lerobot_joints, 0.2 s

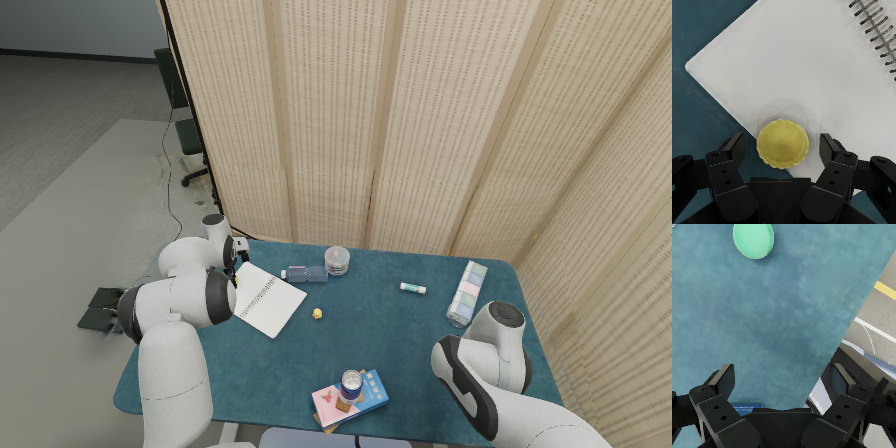R joints -5 -36 -13 -168 -11 133 11, 300 -337 197, 1 -1 -100, -90 -43 0, 85. L joints 17 44 -2 -93 2 138 32, 666 420 32, 0 0 -100, -90 -44 0, 66. Camera -74 9 1126, 70 2 -71, 6 -100 3
{"right_j1.pos": -4.6, "right_j2.pos": -35.8, "right_j3.pos": -13.3, "right_j4.pos": -168.2, "right_j5.pos": -10.8, "right_j6.pos": 133.0, "right_j7.pos": 11.5, "right_grip.pos": 100, "left_j1.pos": 16.5, "left_j2.pos": 44.4, "left_j3.pos": -2.1, "left_j4.pos": -93.4, "left_j5.pos": 2.3, "left_j6.pos": 137.9, "left_j7.pos": 32.0, "left_grip.pos": 78}

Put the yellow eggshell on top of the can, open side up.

{"right_j1.pos": -4.7, "right_j2.pos": -35.9, "right_j3.pos": -13.3, "right_j4.pos": -168.5, "right_j5.pos": -10.6, "right_j6.pos": 133.0, "right_j7.pos": 11.7, "right_grip.pos": 100, "left_j1.pos": 16.5, "left_j2.pos": 44.4, "left_j3.pos": -2.1, "left_j4.pos": -93.5, "left_j5.pos": 2.3, "left_j6.pos": 137.9, "left_j7.pos": 32.0, "left_grip.pos": 78}
